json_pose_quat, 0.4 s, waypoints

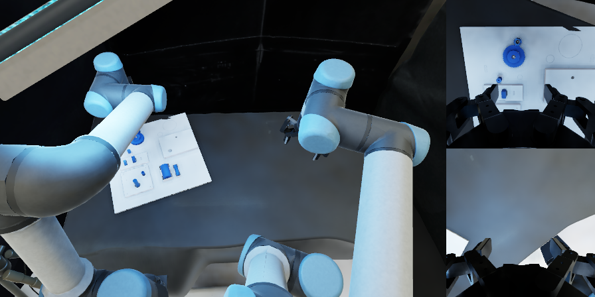R 335 -253 313, 1 1 -100, -66 -75 -1, 85. L 599 304 162, 0 1 -100, 28 -96 -1, 68. Camera -81 5 982, 54 -4 -84, -7 -100 0
{"right": {"position": [0.335, -0.253, 0.313], "rotation": [0.005, -0.935, 0.355, -0.005], "gripper": 0.085}, "left": {"position": [0.599, 0.304, 0.162], "rotation": [0.003, -0.990, -0.142, 0.001], "gripper": 0.068}}

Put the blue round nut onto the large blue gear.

{"left": {"position": [0.519, 0.267, 0.222], "gripper": 0.085}}
